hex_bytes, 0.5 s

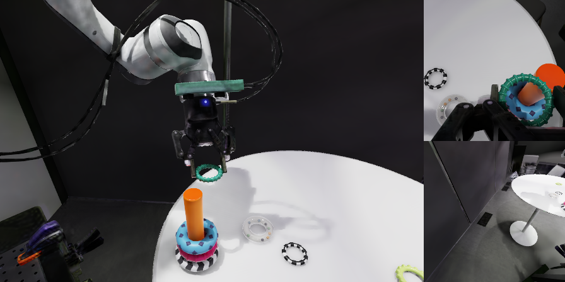R -10 318 431, 13 76 -64, -98 -1 -21, 64. Camera 536, -1 49 87, 100 1 0

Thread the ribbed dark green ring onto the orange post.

8A790A8857FB8057FDB9A
